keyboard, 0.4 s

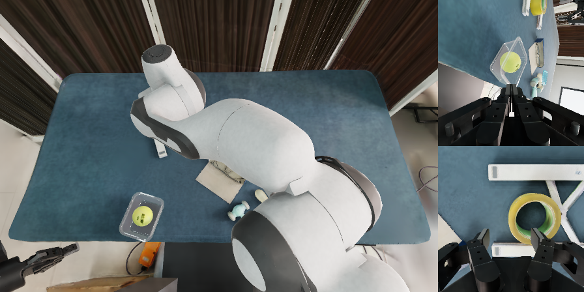R -143 739 401, 0 100 -1, -35 1 94, 56. L -415 721 -2, 73 53 44, 45 -85 28, 1. Camera 870, 0 92 39, 100 0 0

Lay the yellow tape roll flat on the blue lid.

R> a2 f51 x1 L> x1
